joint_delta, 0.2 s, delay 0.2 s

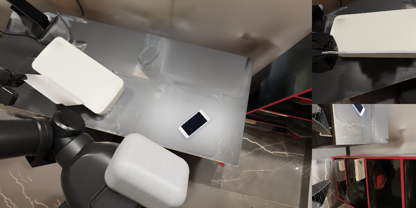R joints 32 -8 -59 -140 -1 43 78, 273 -443 208, 75 31 -59, 39 -92 2, 92. L joints 146 15 75 -120 -7 -36 -2, -19 588 278, 29 12 -95, -94 -14 -31, 3. Camera 149 13 1102, 15 15 -98, 70 -72 0

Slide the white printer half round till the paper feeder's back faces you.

L518477462466511492514497
